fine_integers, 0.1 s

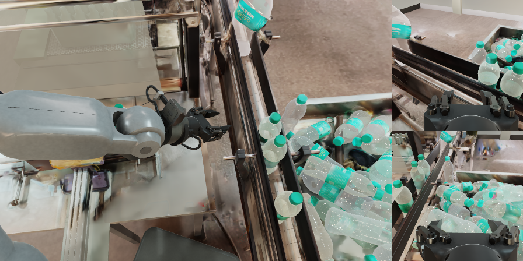R 300 -566 407, 69 41 -60, 51 -86 -1, 89. L 517 -13 360, 66 -48 -58, -59 -81 -1, 53. Camera 134 -59 984, 46 15 -87, 31 -95 0
29972,-56649,40716,-25196,-6809,-12631,8940,51653,-1294,36048,24416,-8001,12665,5329

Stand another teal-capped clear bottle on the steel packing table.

29972,-56649,40716,-25197,-6809,-12631,8940,52642,-7322,37067,23775,-8805,12385,5404
